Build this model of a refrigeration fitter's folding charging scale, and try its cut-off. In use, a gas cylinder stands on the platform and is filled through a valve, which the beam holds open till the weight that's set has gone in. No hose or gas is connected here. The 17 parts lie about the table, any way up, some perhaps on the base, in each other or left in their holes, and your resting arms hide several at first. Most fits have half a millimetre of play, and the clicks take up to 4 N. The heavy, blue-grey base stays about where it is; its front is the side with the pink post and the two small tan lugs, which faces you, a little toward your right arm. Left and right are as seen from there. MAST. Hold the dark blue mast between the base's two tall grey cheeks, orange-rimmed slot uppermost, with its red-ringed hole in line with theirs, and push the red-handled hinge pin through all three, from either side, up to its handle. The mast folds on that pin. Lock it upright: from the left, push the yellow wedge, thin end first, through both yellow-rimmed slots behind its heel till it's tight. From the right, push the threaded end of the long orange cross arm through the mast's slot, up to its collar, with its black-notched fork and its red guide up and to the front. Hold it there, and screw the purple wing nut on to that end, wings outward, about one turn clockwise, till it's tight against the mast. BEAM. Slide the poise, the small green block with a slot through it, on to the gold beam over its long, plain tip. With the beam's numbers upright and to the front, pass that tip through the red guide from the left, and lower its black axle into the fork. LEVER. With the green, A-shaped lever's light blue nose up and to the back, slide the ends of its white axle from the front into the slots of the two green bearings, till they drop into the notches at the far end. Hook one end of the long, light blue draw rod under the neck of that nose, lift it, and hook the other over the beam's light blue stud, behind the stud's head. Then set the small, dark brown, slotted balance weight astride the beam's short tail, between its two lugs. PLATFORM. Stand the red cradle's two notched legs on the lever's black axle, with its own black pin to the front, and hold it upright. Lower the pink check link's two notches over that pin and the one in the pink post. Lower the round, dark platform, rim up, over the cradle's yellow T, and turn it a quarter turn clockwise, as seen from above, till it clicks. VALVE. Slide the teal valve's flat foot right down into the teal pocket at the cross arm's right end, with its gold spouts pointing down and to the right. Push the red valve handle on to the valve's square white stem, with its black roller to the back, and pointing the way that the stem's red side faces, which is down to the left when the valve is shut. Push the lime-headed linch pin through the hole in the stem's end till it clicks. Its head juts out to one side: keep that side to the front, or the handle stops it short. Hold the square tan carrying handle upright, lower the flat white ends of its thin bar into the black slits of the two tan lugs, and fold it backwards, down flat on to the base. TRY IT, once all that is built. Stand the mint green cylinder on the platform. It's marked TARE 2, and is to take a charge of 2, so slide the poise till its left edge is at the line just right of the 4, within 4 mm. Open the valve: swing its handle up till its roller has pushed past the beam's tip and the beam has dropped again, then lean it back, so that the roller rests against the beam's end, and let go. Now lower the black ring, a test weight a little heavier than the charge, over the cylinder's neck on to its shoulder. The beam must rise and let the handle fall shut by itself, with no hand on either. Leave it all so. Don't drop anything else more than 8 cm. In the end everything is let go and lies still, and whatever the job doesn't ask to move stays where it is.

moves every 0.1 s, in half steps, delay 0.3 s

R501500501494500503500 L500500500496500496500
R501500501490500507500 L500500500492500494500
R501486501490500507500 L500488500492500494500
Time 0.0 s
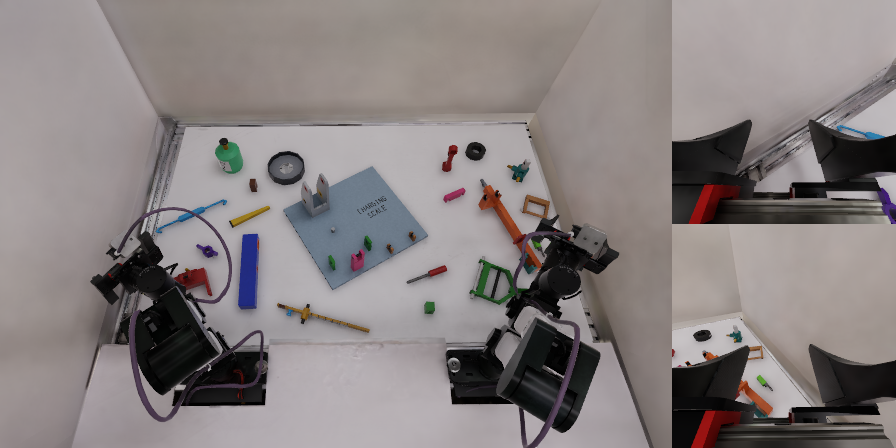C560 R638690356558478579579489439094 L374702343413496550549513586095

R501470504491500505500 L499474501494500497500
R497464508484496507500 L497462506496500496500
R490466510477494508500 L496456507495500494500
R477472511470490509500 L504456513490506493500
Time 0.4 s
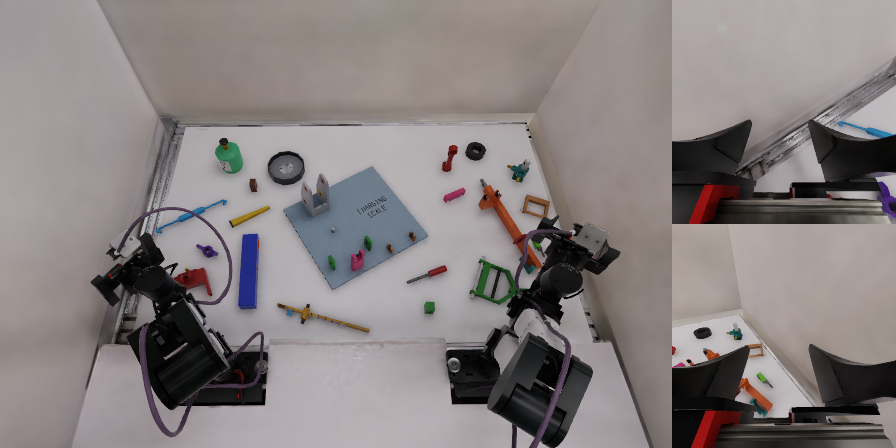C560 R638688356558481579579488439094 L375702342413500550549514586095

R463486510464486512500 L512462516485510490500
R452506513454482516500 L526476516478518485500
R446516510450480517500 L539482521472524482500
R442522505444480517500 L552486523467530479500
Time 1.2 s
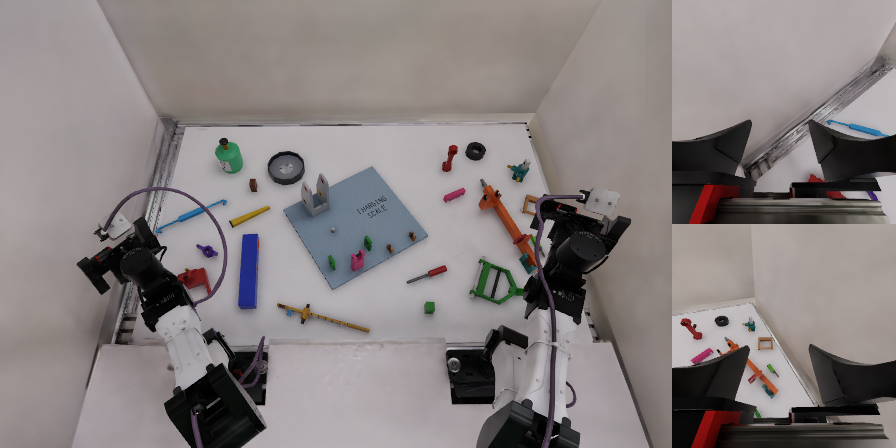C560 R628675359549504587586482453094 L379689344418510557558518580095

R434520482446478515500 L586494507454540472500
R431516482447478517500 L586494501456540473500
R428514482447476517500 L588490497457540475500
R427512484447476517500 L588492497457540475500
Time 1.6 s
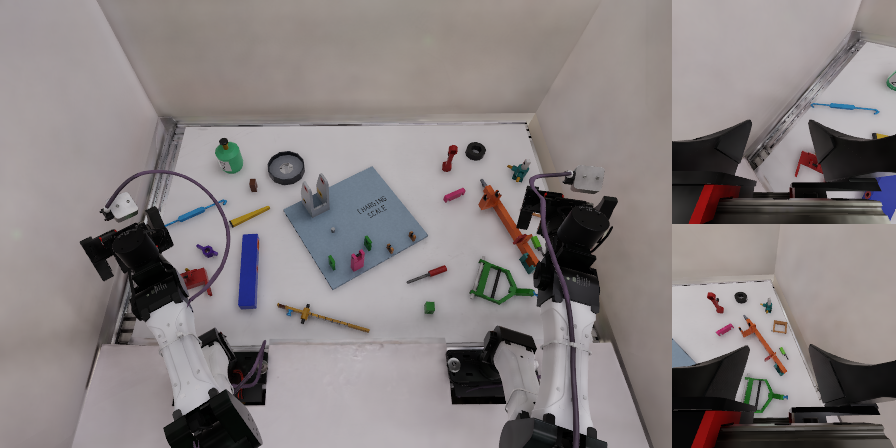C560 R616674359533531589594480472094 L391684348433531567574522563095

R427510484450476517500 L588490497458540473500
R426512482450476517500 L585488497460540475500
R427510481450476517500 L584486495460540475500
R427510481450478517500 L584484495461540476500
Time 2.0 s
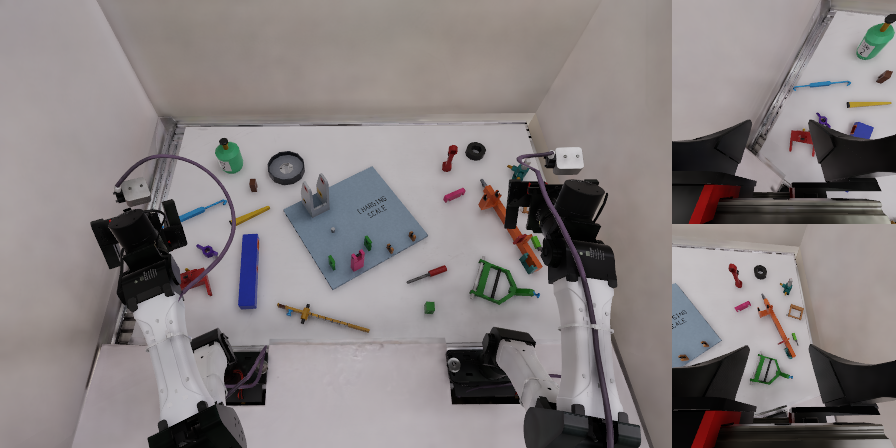C560 R607673359520551584598481488094 L401681349448548571585523547095

R427510478450478517500 L585482494461540476500
R426510477451478518500 L584484493463540475500
R426514477450478520500 L585484491463540475500
R427516478449478518500 L585490491463540475500
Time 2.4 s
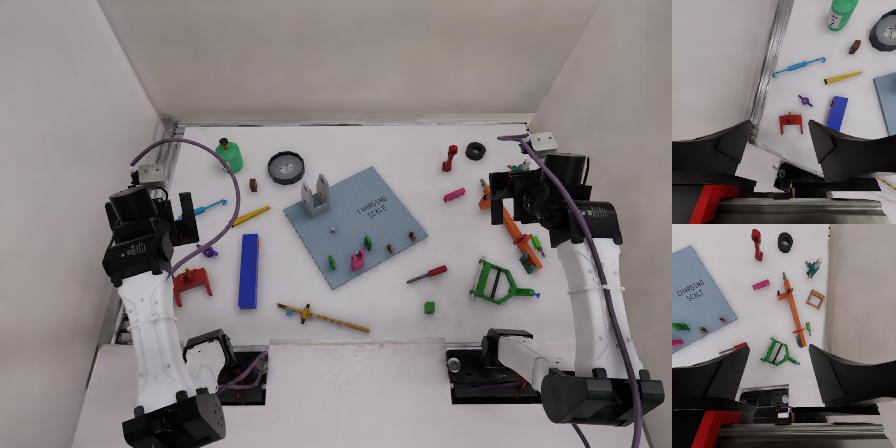C560 R597674360506571570599486505094 L412678350468566568594519527095

R429518477449478518500 L585488491464542476500
R447512476461484514500 L563492488474532481500
R455504485470488512500 L557496488475528482500
R462496492479490509500 L551496487476526484500
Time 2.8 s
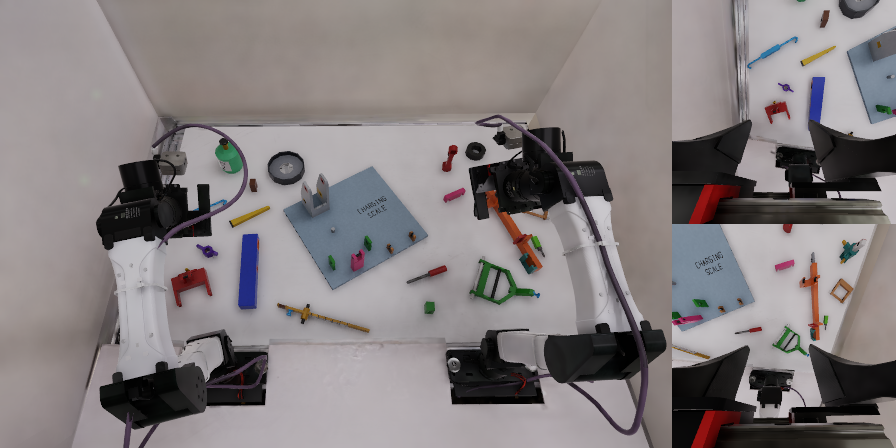C560 R586676360494585552598496519094 L423677352487581558599510507095

R460490504483488508500 L554490493479526484500
R467496503484492507500 L541490494485522487500
R479498495489494505500 L533490497490518490500
R489498488493498504500 L527486499493516493500
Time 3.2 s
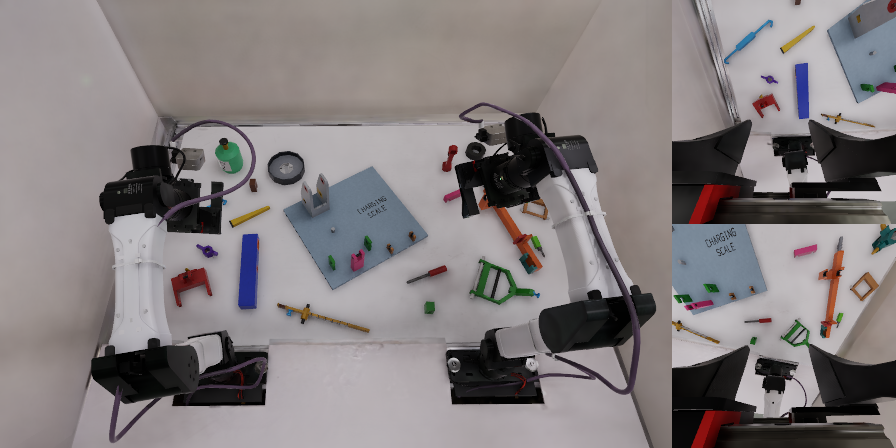C560 R581676361487591539596503526094 L431677352500588547600502495095

R492494486496498504500 L528482506496516493500
R492494488 L527484511496516493500
R492494488 L525484509495516494500
R493492493 L525484509495516494500
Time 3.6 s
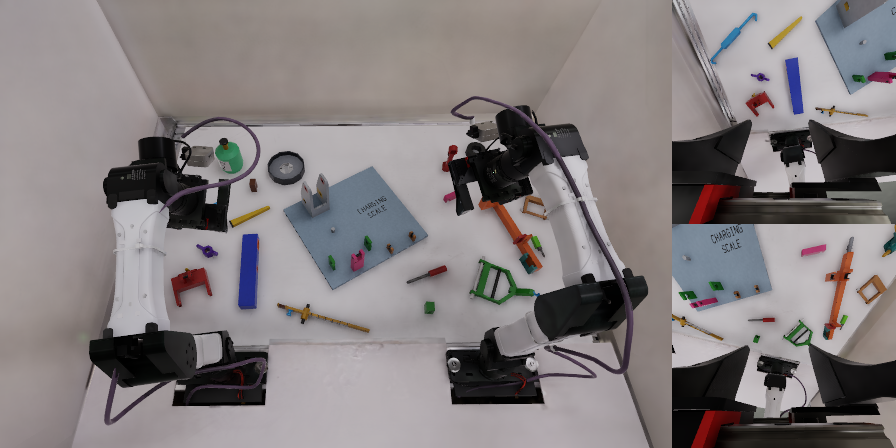C560 R578677362485593534596505529094 L434677352507591542599498489095

R495494494 L522484506497514494500
R494496497 L520488501497512494500
L514488495499508496500
L513488496500508497500
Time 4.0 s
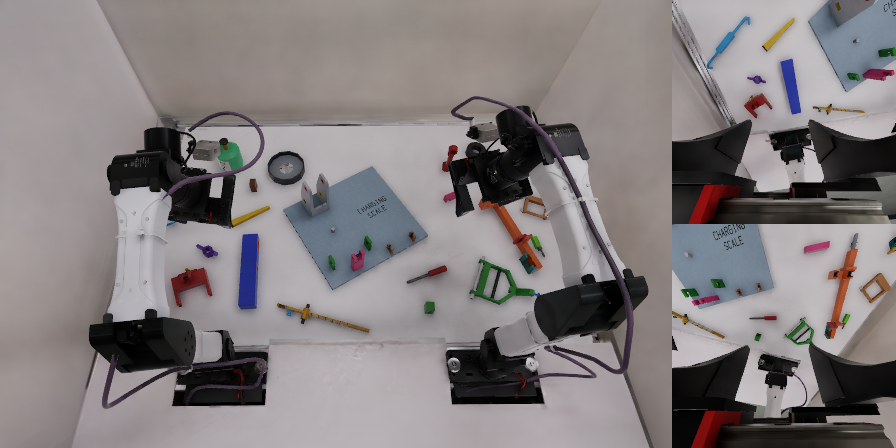C560 R578677361484593533595506529094 L436676354510592539599496485095

L511488498502508496500
L511490498502508496500
L510490499500506497500
L507494499
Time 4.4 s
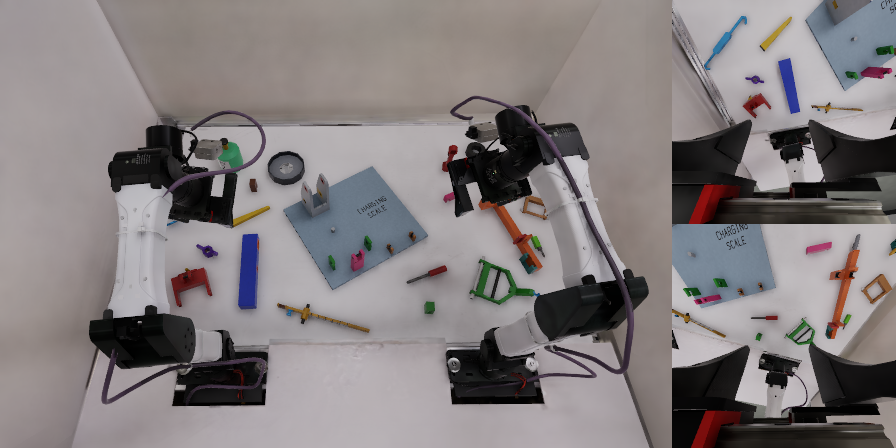C560 R577676361483593533595507530094 L437676354511592538599495484095

L503498500
hold
hold
hold
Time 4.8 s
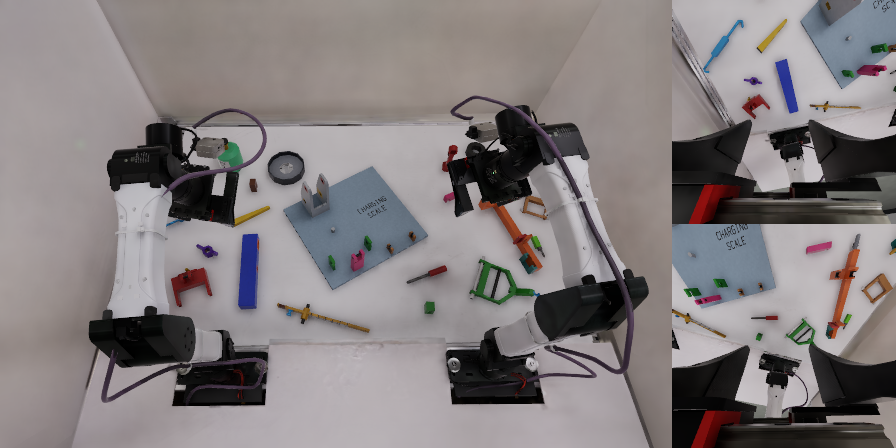C560 R577676361483593533595507529094 L439674354513592538598494481095

hold
R506492527508504500500 L498494530508494500500
R511484553517508501500 L495486559517488503500
R511482558520508501500 L495482565520488503500
R515478580524510499500 L497474585525486504500
R520480591524514499500 L499470595528486504500
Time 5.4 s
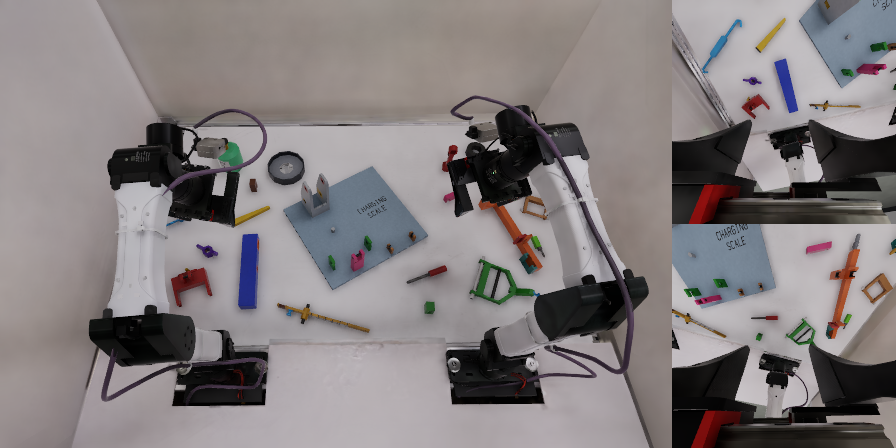C560 R577676361483593533595507529094 L439674355514592537598493481095

R524480598526516498500 L498468600530486502500
R525482605528516498500 L500474608532488502500
R525484608531516498500 L500478610534488501500
R523484615533516500500 L501476615535488502500
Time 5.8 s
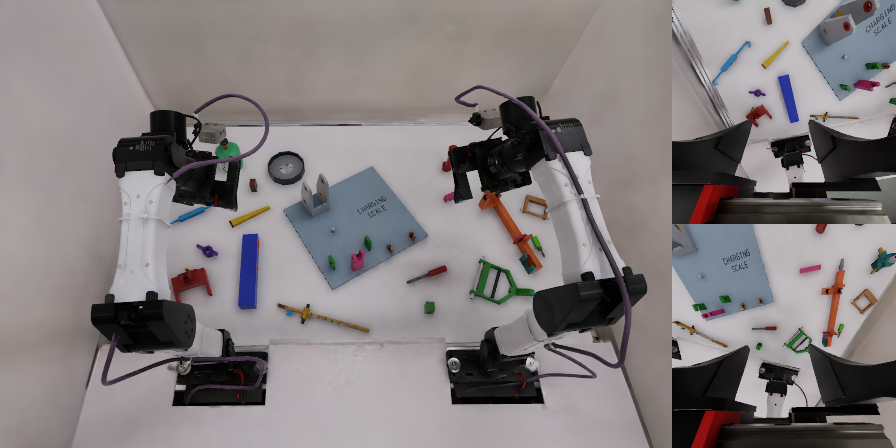C560 R577673369483589542596506527094 L439672365512589544598495483095

R523488597527514499500 L500476596532488502500
R523496597527514499500 L501484598532488502500
R524502593527512499500 L500490593531488501500
R524506593527512499500 L500496593531488501500
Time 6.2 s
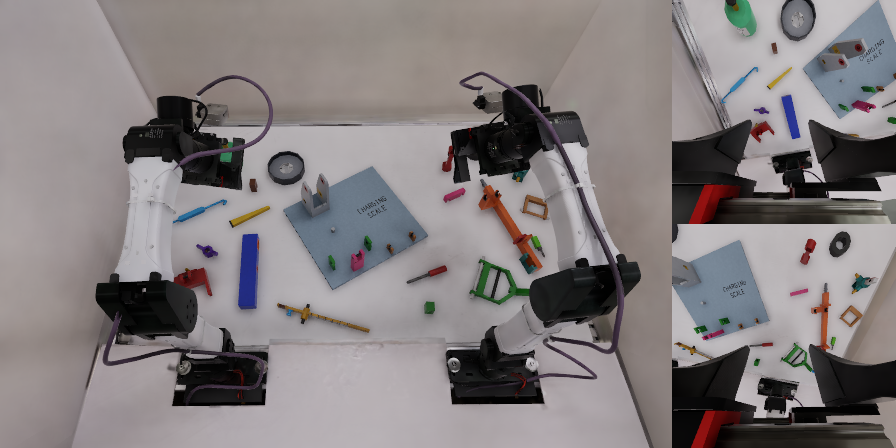C560 R579672381485584552597504523094 L440672378511584553599497484095

R526516586523512498500 L500504585525490501500
R525526573514512498500 L501512571520490501500
R522526561511512498500 L501514557514492500500
R523526550509510497500 L501518545511492500500
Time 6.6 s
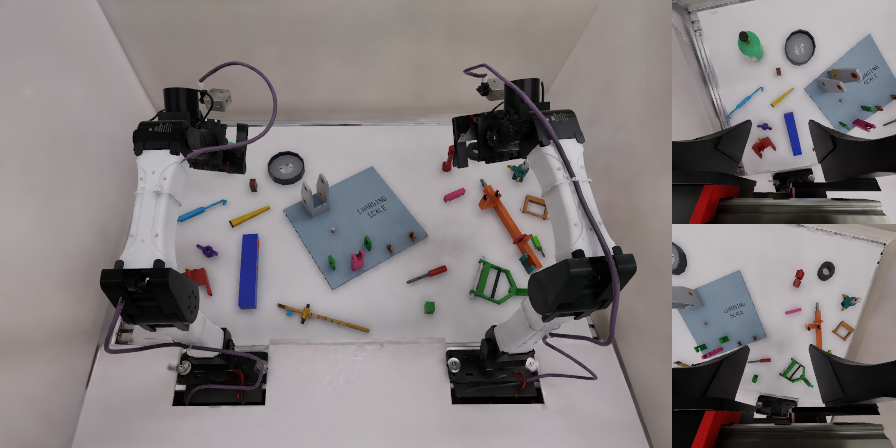C560 R580671392486576563598502520094 L441672390510577563599499485095

R523524542506510497500 L500516538508492500500
R522524537503508497500 L500516533506492500500
R523524536503508497500 L499514531506492500500
R522526535503508497500 L501514530506492500500
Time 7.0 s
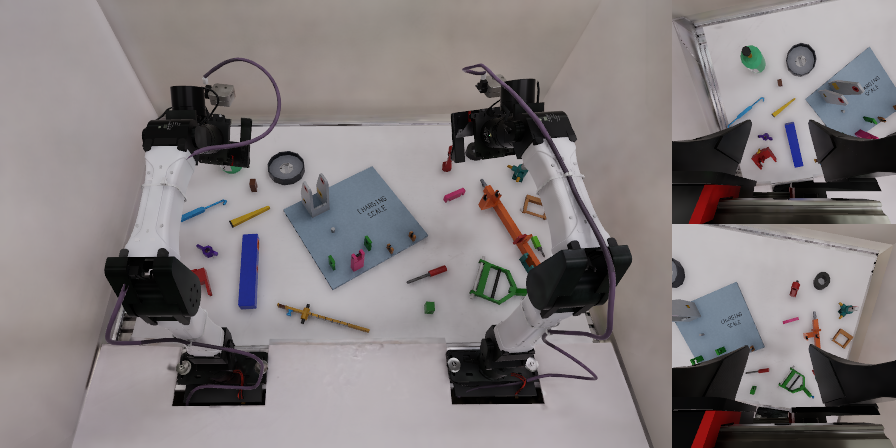C560 R580674396487574565598502518094 L442674395510575565599500486095

R523524533503508497500 L501512530508492500500
R520522530503508497500 L499508525508492500500
R520520527502508496500 L498506521506492500500
R519518523500508497500 L497504517506492500500
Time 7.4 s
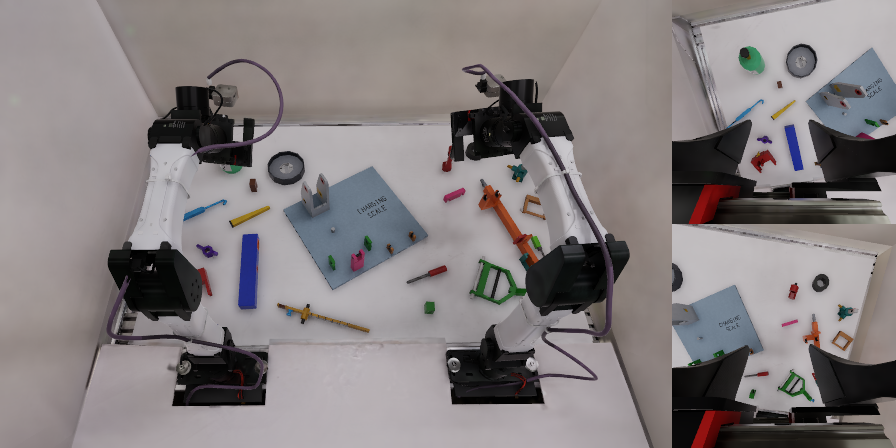C560 R581675398487574566599502517094 L442676397510575565599500486095

R519518520500508497500 L497502517506492500500
R519516520500506497500 L497500514506492500500
R519514520500506497500 L497498514506492500500
R516514517500506497500 L498500513506494500500
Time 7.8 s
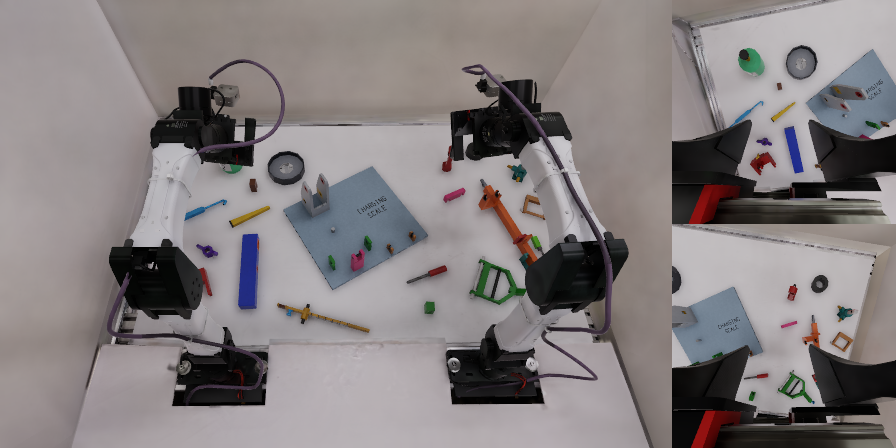C560 R581676399488574566599502516094 L443677398510575565599500486095

R511508512 L498502510
R504498507 L498504504
R501496501
hold
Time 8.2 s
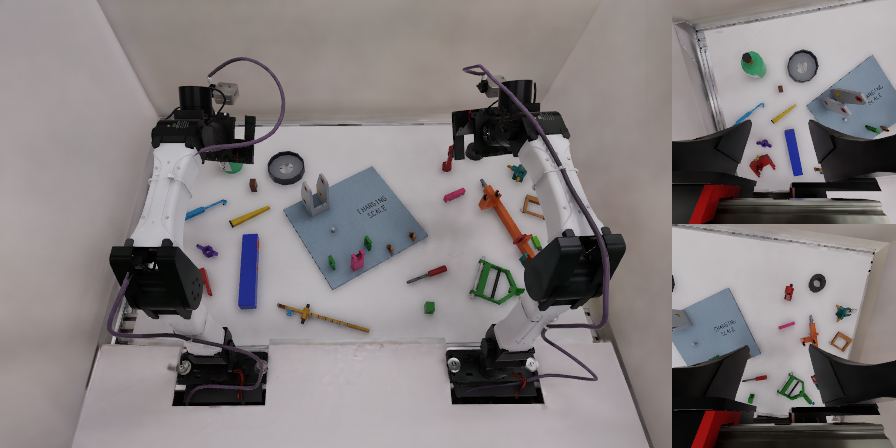C560 R583678401490574566599501514094 L442677400508574567599500488095

hold
hold
hold
L501514472483498499471
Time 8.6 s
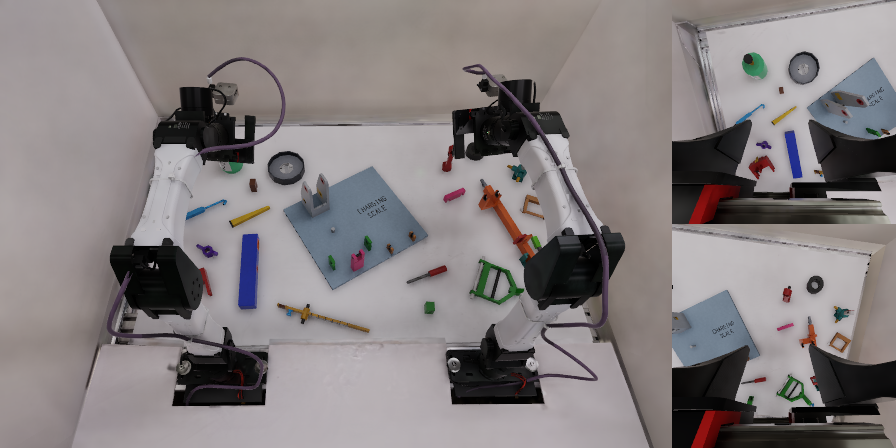C560 R583678402491574567599500513094 L442677400507573568599500489095

L500528448466494502471
L502540426449492501479
L504546417441490501500
L504552411438488501500
L503556407435488501500
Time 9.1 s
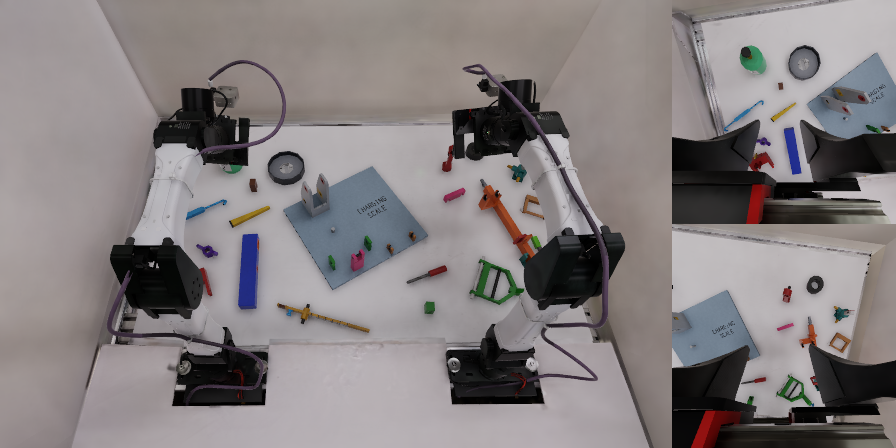C560 R583678402491574567599500513094 L442679398506578563600500490067

L504562405435488501500
L504566408436490502500
L501546425452492501500
L504546425452492501500
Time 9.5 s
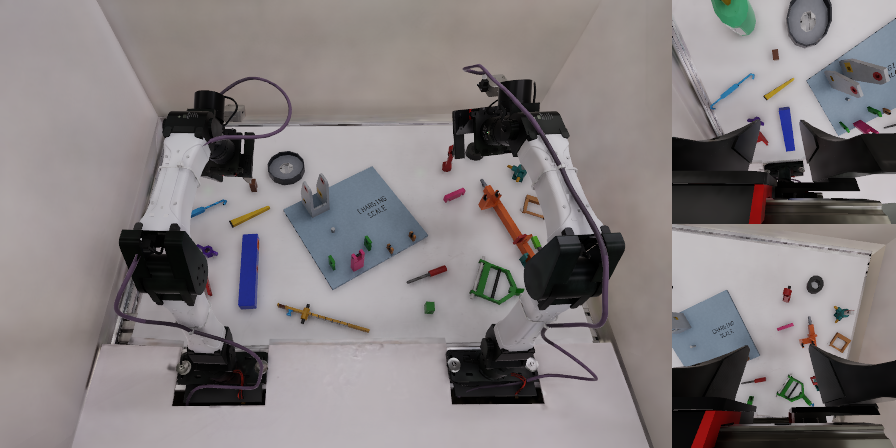C560 R583678402491574567599500513094 L444688389504592540600497495066

L502554421448492503500
L502548429453492503500
L502562424448492503500
L502562421448492503500
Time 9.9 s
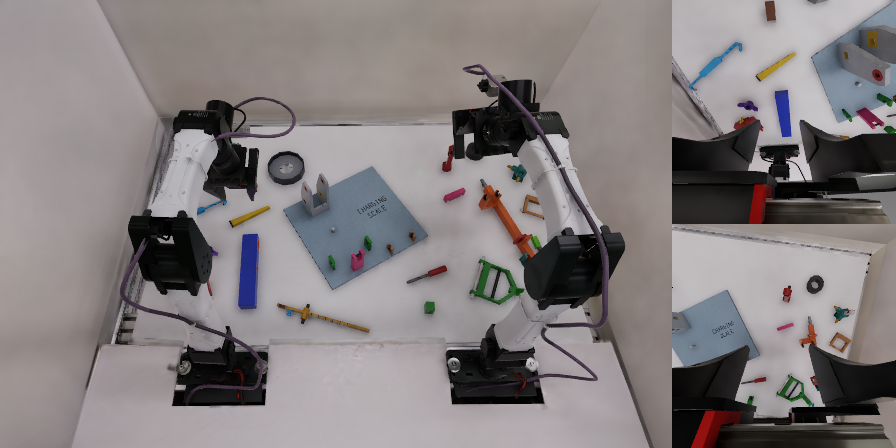C560 R583678402491574567599500513094 L445696381503598520600497499066

L502546432458494502500
L503552436458494502500
L503550445463494502500
L502552446463494502500
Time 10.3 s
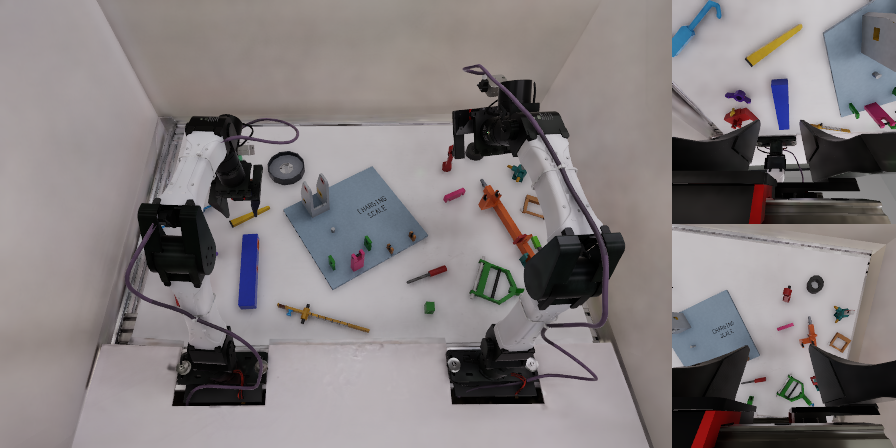C560 R583678402491574567599500513094 L445706375502600501600498503066

L503542453469496502500
L503532462476498501500
L501524466482498501500
L500520467483500499500
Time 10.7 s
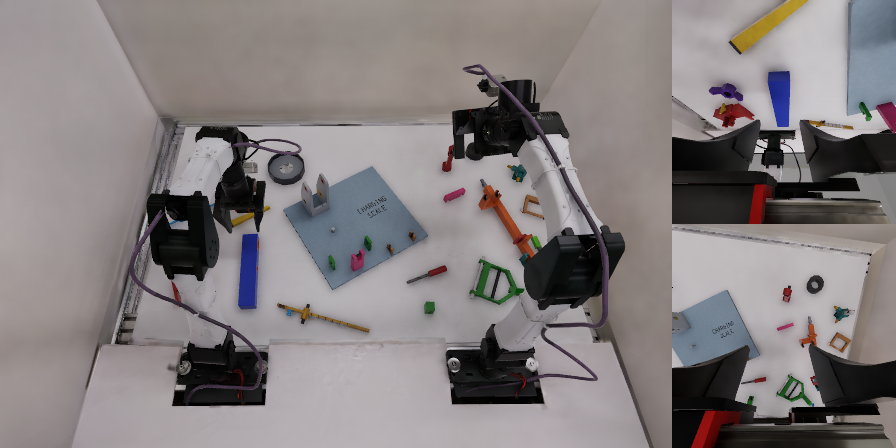C560 R583678402491574567599500513094 L445716369501599485600500506066

L499520470483500499500
L501518472486500500500
L501516472486500500500
L499514470486500500500
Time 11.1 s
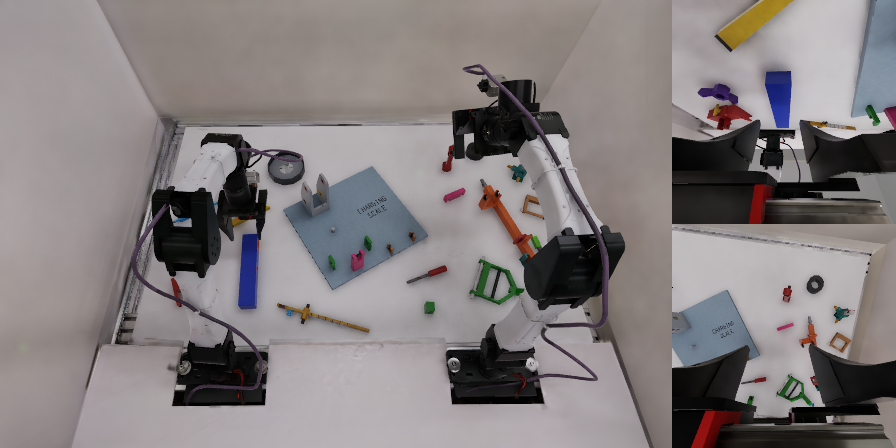C560 R583678402491574567599500513094 L446720367501598481600500506066

L501512472486500500500
L499508473486500500500
L501504475486500500500
L501500477486500500500
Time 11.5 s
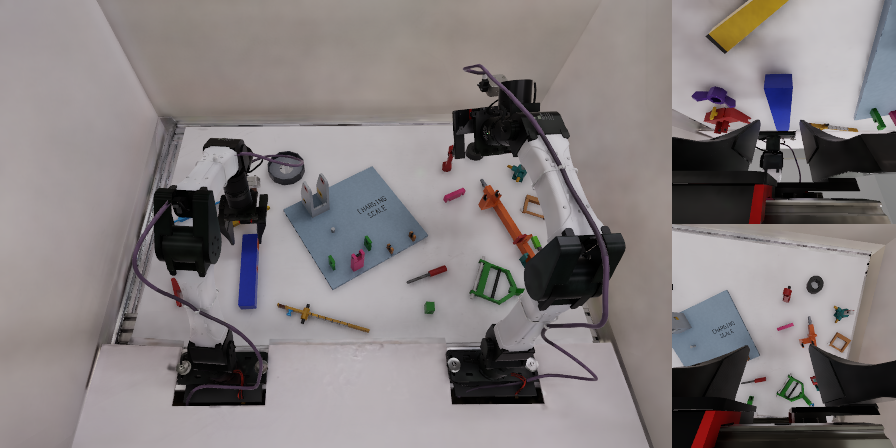C560 R583678402491574567599500513094 L446722366501598480600501506066

L501498477486500500500
L499496476486500500500
L501496477487500498500
L501494477489500500500
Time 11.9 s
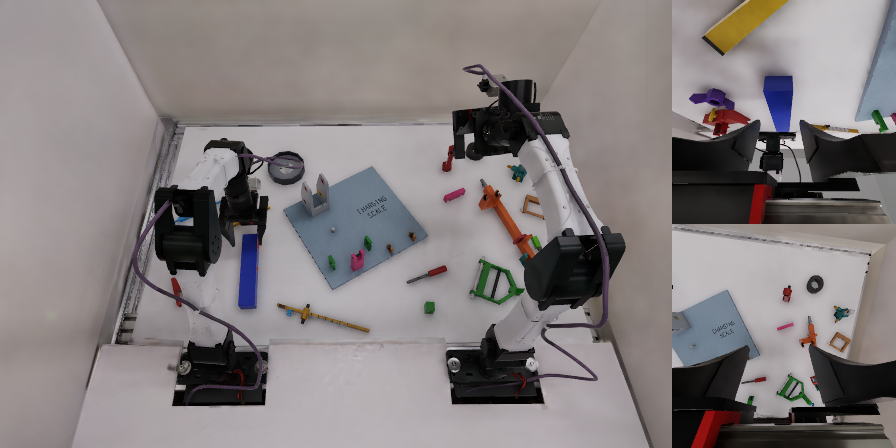C560 R583678402491574567599500513094 L446724365501598480600501506066

L502492479490500498500
L501494483492500500500
L500496489494500500500
L502498493
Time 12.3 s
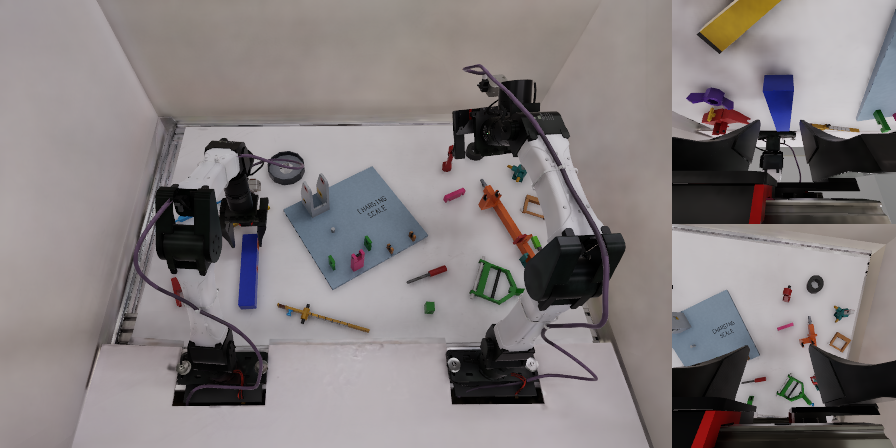C560 R583678402491574567599500513094 L446724364500597477600501506066

hold
hold
hold
hold
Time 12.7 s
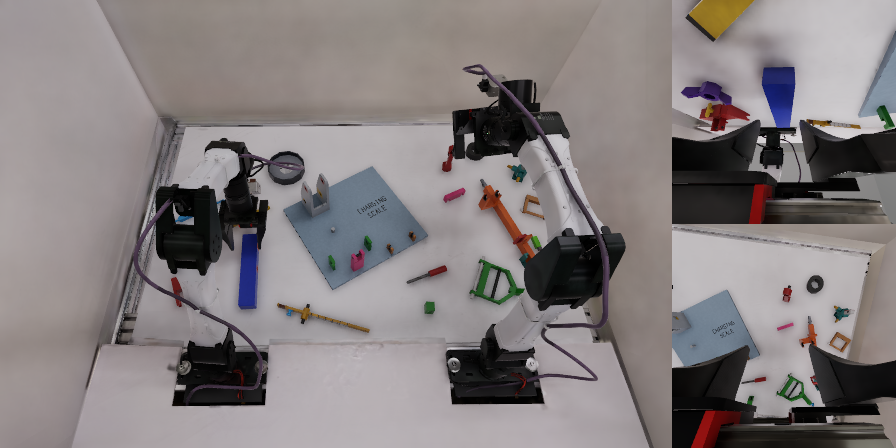C560 R583678402491574567599500513094 L445723362500596474600501506066

hold
L500518503504498499500
L501536504506498497500
L501536504507498499500
L501536510510498499500
L501534510508498500500
L501528510508498500500
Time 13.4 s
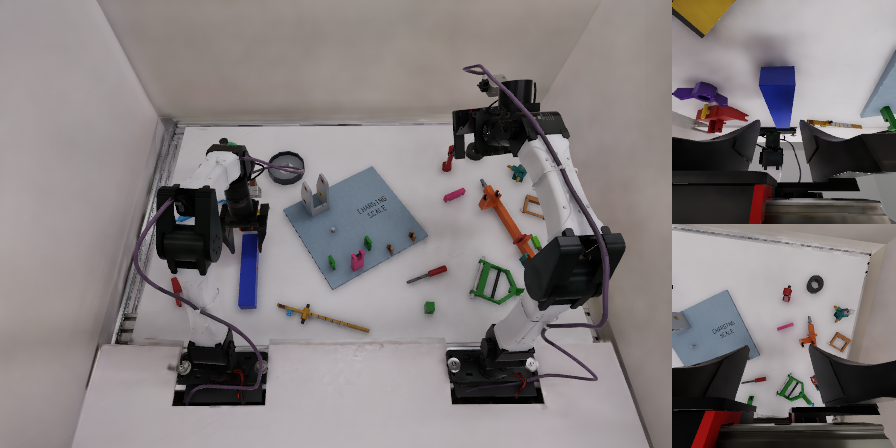C560 R583678402491574567599500513094 L446726360501596472600501506066

L501526510507498499500
L501526510507498499500
L501524510507500499500
L501524507
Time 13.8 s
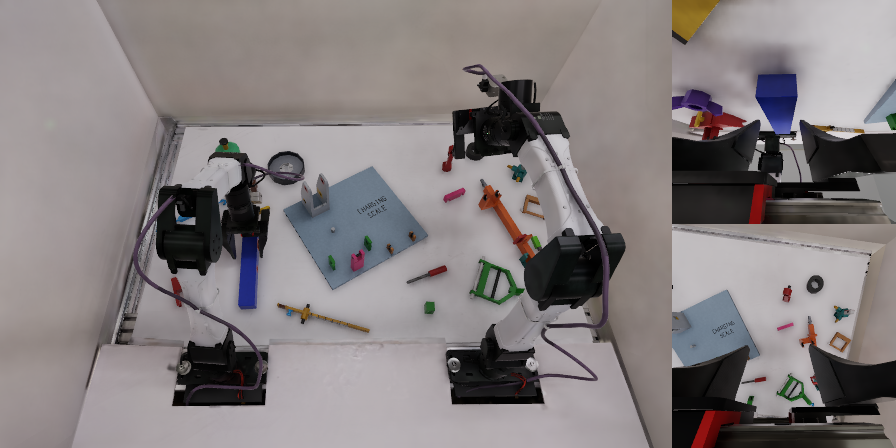C560 R583678402491574567599500513094 L446730359501596472600501506066

L500524508
L500522508
L501520507503500500500
L501520504
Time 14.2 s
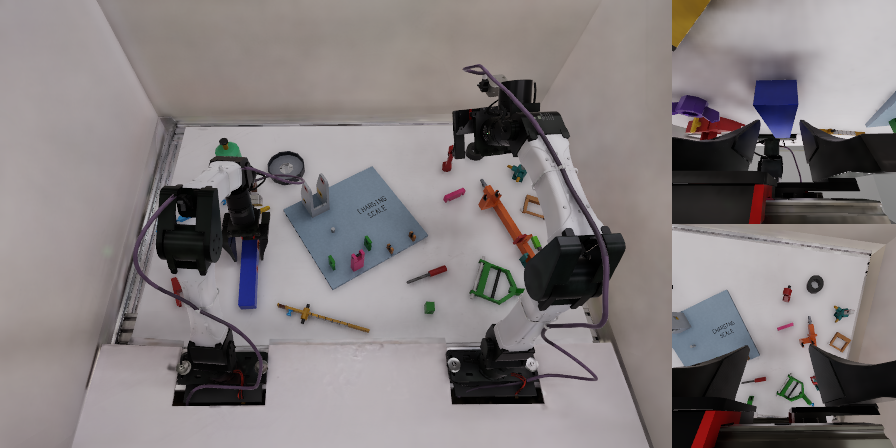C560 R583678402491574567599500513094 L446732358501596473600500506066

L501518504
L500514506
L501510510
L500508511
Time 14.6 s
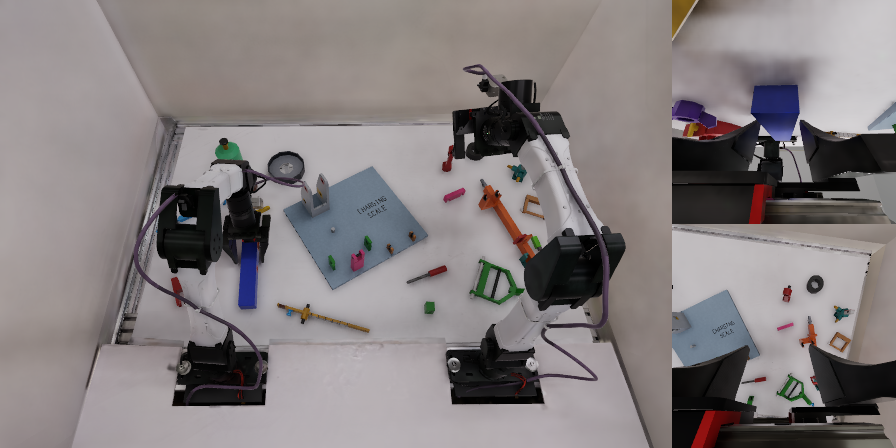C560 R583678402491574567599500513094 L446735357501596472600501506066

L500508511
L501508510
L500506508
L500504506
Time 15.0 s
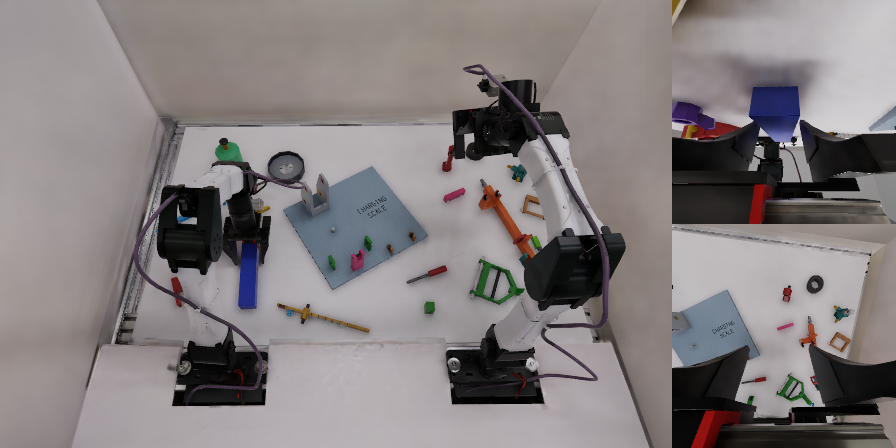C560 R583678402491574567599500513094 L446735357501596472600500506066

hold
hold
hold
hold
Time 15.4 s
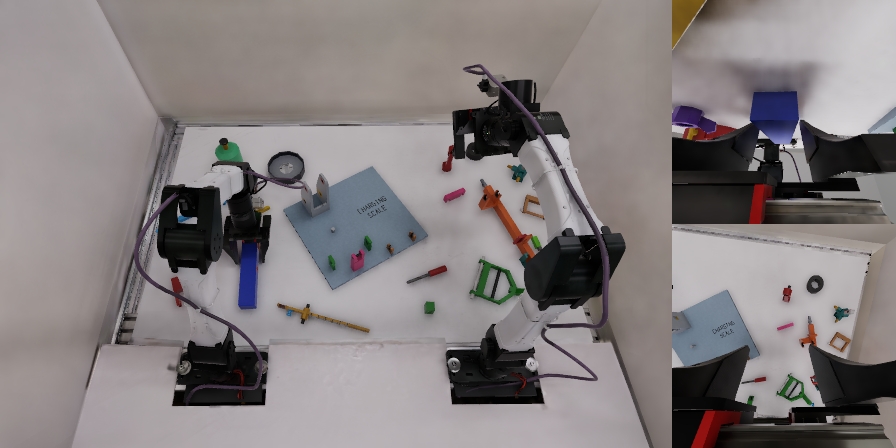C560 R583678402491574567599500513094 L446736359501597474600500506066

L499500499500500500460
L499500499500500500460
L499500499500500500460
L500498500500500500461
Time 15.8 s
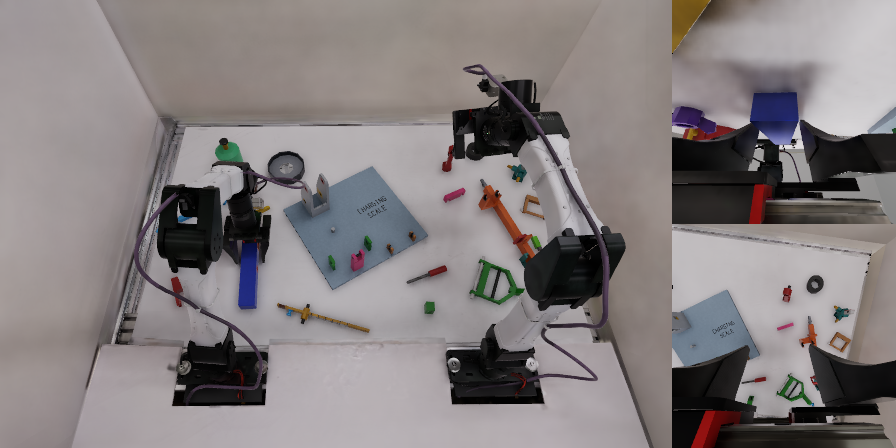C560 R583678402491574567599500513094 L446736359501597474600500506060

L500498500500500500461
L500498500500500500460
hold
hold
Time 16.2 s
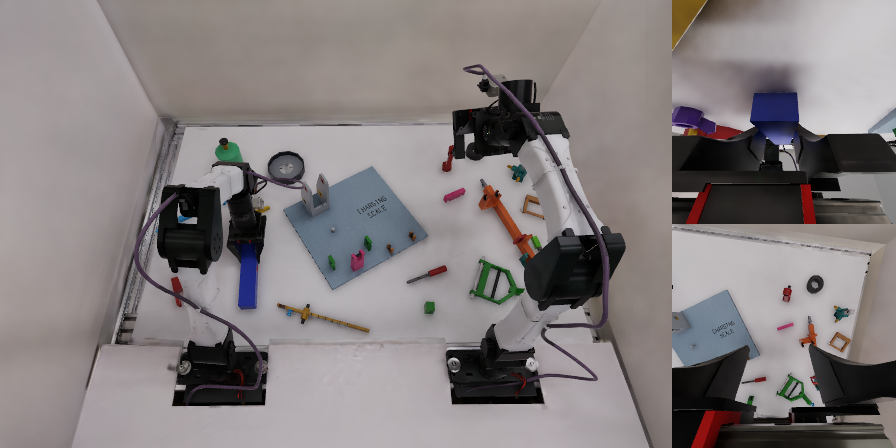C560 R583678402491574567599500513094 L446736358501596474600500506040

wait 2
R498506483491512505460
R495514463481526512460
R493524446473536518460
R491528437468542519485
R492528433467544520490
